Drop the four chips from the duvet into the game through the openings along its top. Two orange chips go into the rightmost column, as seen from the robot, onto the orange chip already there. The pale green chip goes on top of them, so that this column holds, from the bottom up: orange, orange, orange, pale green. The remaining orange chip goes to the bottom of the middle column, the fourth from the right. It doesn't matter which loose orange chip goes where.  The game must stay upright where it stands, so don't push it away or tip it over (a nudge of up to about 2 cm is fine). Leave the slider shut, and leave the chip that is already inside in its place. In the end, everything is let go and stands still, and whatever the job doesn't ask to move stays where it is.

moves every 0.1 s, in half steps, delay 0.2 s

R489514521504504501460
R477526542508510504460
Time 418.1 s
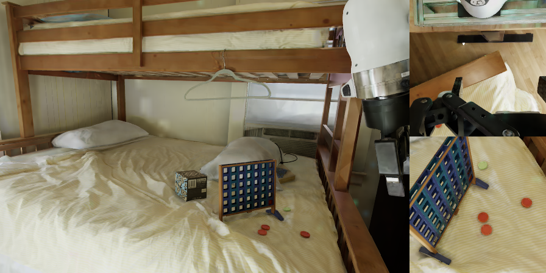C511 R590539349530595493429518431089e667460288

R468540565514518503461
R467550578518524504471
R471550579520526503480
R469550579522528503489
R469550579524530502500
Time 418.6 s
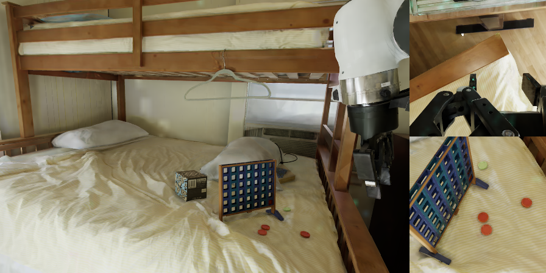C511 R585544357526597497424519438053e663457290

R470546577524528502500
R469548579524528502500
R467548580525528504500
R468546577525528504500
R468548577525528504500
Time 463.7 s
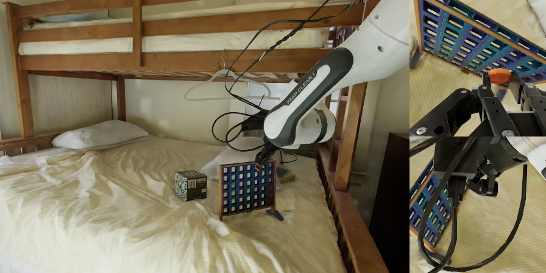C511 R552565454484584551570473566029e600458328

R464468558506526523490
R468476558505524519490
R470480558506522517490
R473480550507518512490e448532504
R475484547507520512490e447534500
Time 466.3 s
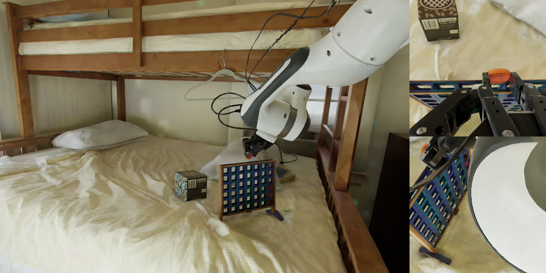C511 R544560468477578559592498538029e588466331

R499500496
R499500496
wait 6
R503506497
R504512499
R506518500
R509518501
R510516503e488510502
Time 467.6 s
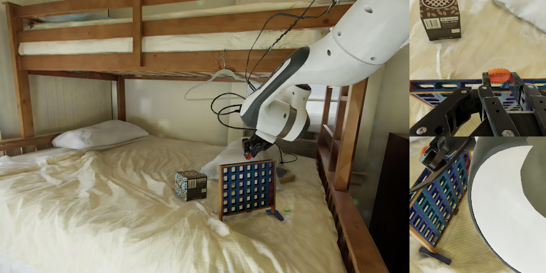C511 R544561467477578558592499538029e588466331

R507516502e488510502
R508516504
R506514504505500496490
R509510507507500495490
R510506509507500495490
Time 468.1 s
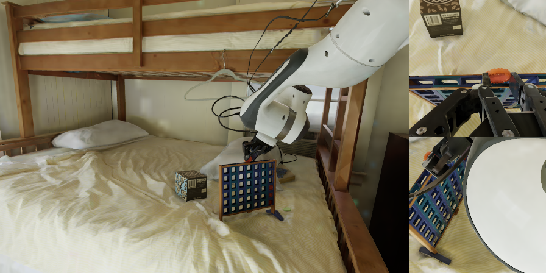C511 R544563466475579557592502538029e588466332

R510506509507500495490
R510504509506500494490
R510504509506500494490
R510504509504500494490
R509506507
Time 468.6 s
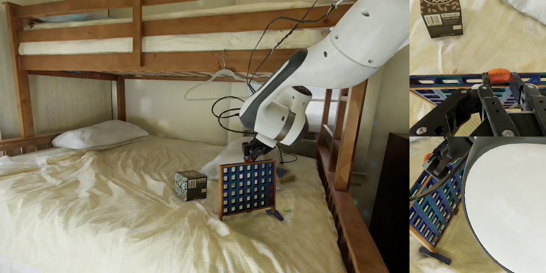C511 R544564466475578557592501538029e587467332

R506504506
R503502503
hold
R499496503
R496496501
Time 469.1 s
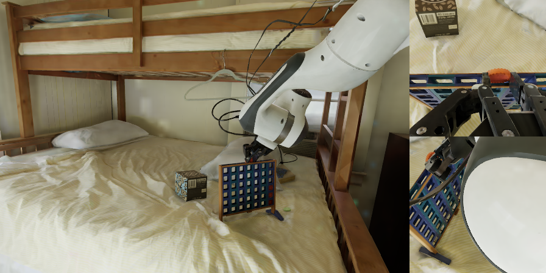C511 R545565467477578559592498538029e586468332

R496496501
R498496501
R498496501
hold
hold
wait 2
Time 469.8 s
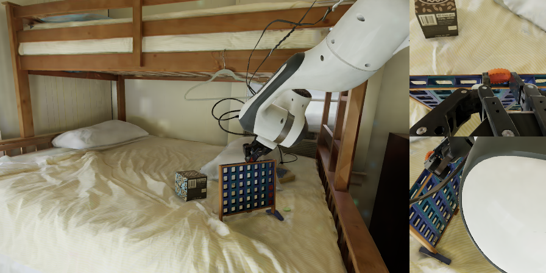C511 R545564467477578559592498538029e586468332

hold
R497500499500500500518
R497500499500500500518
R499500498500500500518
R499502498500500500511
R507498489501484496500
R515496482503470490500
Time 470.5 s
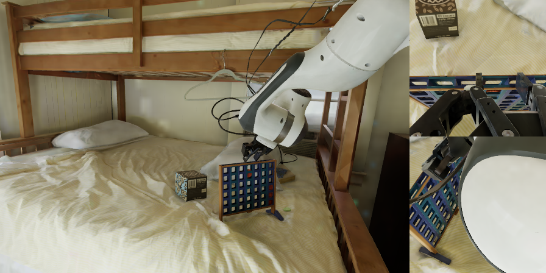C511 R545564467477577559592498538046e586468332

R525492470504456488500
R536488457505448490500
R544484452505444490500
R548478451505442492500
R552478456507440491500
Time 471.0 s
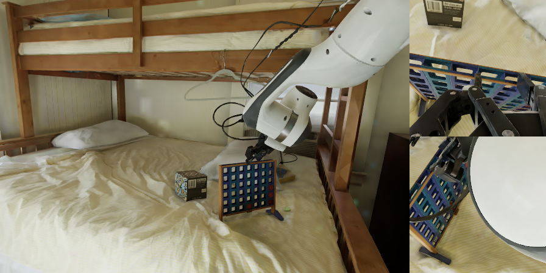C511 R548565466474578557583488555047e591464335

R553482459510440492500
R553488464509440490500
R552494468509440490500
R552498473511440490500
R551502475513442489500
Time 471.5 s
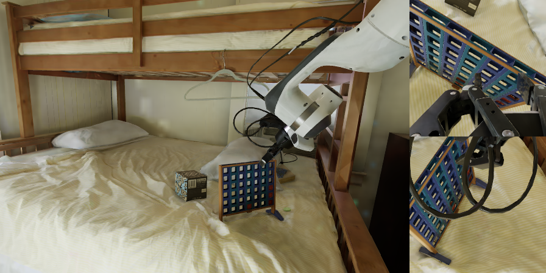C511 R558564463463578550558477578047e607456339

R551504477514442486500
R550506480514442486500
R551508484515444484500
R557512486515444484500
R558516490517444481500
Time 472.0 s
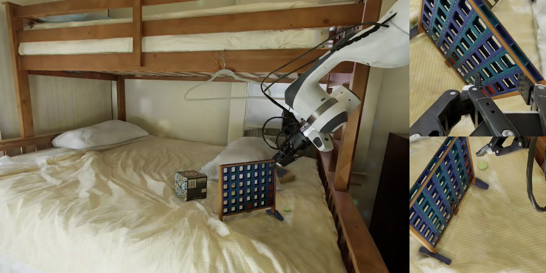C511 R568566462455579542525466590047e616454342

R556522490517444481500
R556526495516444479500
R554532497517444477500
R553540504518446474500
R548546510518448472500
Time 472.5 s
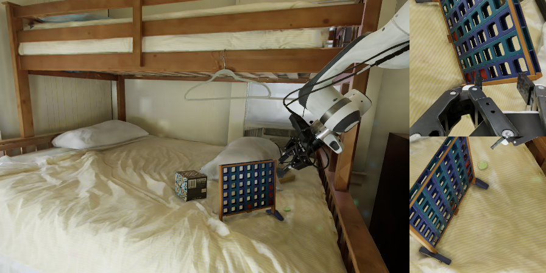C511 R577568463451579536491454588047e618454344

R544552516519448470500
R540554522519448470500
R537558525518448468500
R535560528518448468500
R532564529518450468500e465536549
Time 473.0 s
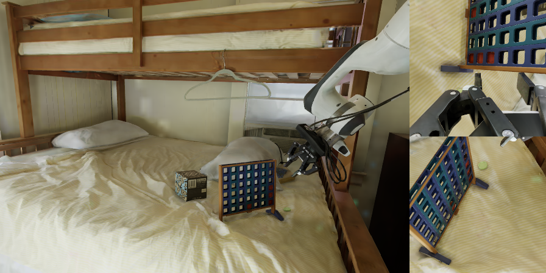C511 R584574464451581532461447576047e616456347

R527566528517450466500e467538550
R525566529516450467500
R524564530517450466500
R524564530517450466500
R524566530517450464500
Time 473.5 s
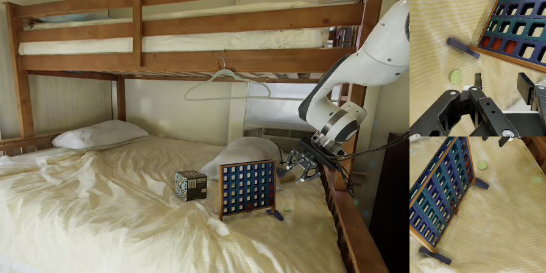C511 R588584469458586528429449550047e608462354

R526566531517450464500
R526566531517452464500
R527566533518452462500
R527566533518452462500
R524566532518452462500
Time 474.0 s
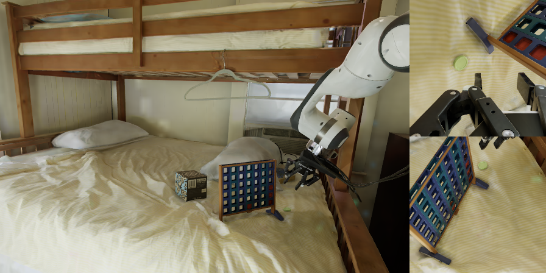C511 R591593473466590527410460520047e602469360

R523566528516456462500
R521552522511466471500
R518546519509470473500
R517540517508472476500
R516536515509474478500
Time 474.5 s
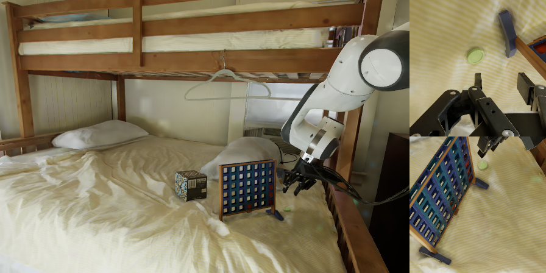C511 R592603477476593528403478493047e596476364

R516534514508478480500
R515526512507484485500
R514526510507482485500
R514524510507478483500
R512526509508476480500
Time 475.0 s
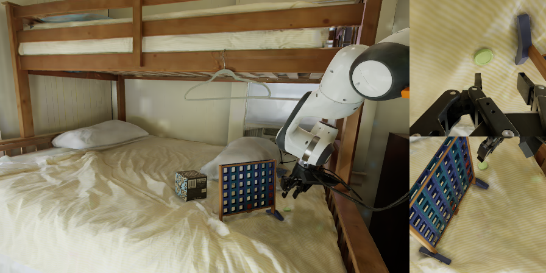C511 R593608478482594530403488479047e593480366

R512526509508476480500
R511522507507482483500
R511516507504488488500
R513510506503494490500
R513508506502496493500
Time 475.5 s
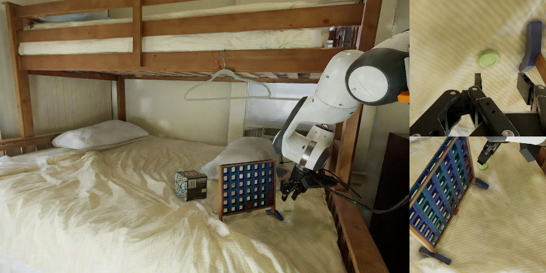C511 R593611479486594531405496468047e592482367

R512506504502496493500e515498512
R512506504501496496500
R509506501
R504502501
R500496500
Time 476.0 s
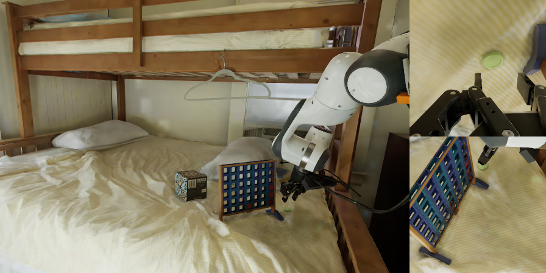C511 R594612479488594532406500465047e592483368

R496494499
R494494496
R496494495
R498496494
R502498495
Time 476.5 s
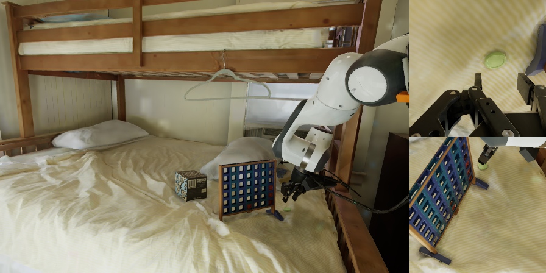C511 R594612480488594532406500465047e593483369

R504500494
R504502492
R502502493
R502502493
R501500496
hold
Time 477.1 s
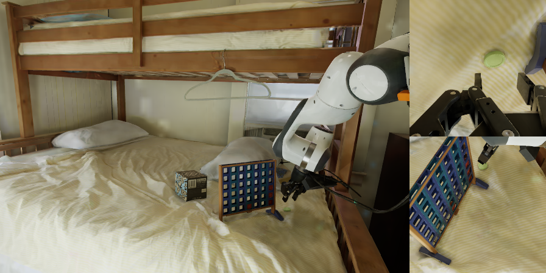C511 R594612480488594532406499466047e594482369

hold
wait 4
R499518503506494494500
R497532503511488490500
R498544505515486488500
R501548508515486488500
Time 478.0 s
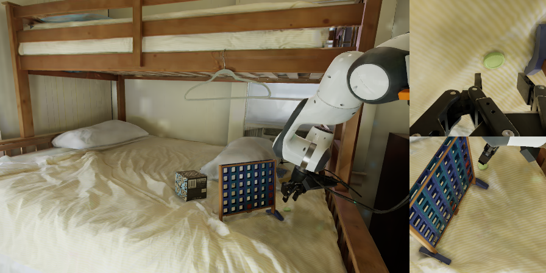C511 R594612479488594532406500465047e594482369

R509542512512490491500
R511538517508494493500
R509532520505496496500
R507530525
R505530526
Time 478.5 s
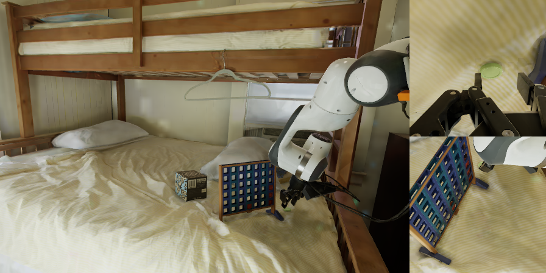C511 R593617478491593537409507459047e593484370

R504534528
R503536526
R503532526
R503526526
R503520525
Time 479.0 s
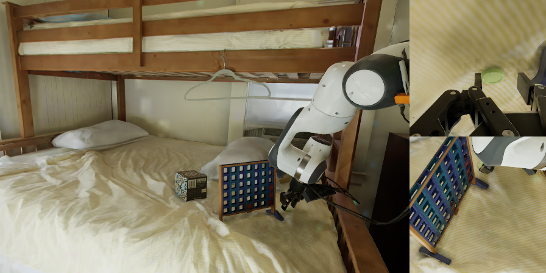C511 R593620478490593537409507459047e593486371

R504518524
R504518522
R504518522
R505516519
R503514514
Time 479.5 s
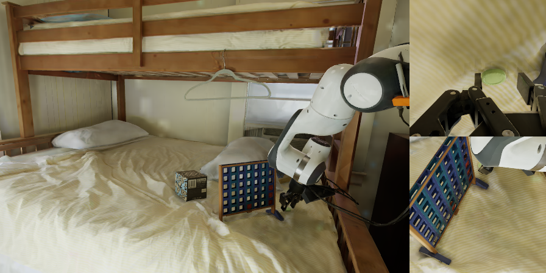C511 R593621479490592537409507459047e592487372

R501508508
hold
hold
R499496498
R501496497
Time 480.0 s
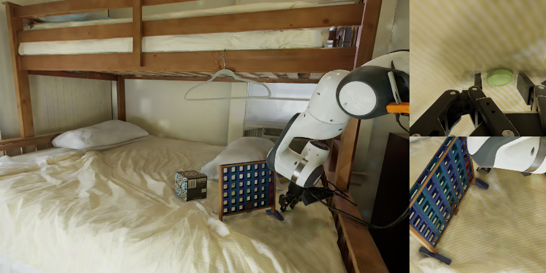C511 R594624482491592538409509459047e592490374

R501496497
R501496497
R501496497
R501496496
R501496496
R501496497
R501496496
R501496496
R501496496
R501496496
R501496496
R501498496
R501498496
R501500496
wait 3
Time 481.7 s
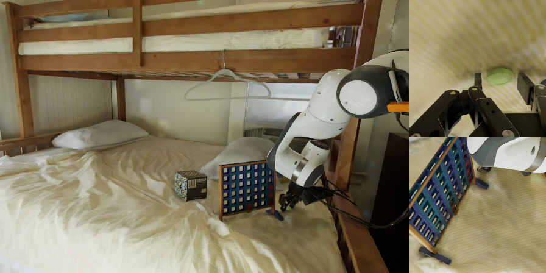C511 R594623482491592539409509459047e592490374

hold
hold
R497500499500500500460
R497500499500500500460
R497500499500500500460
R499502498500500500466
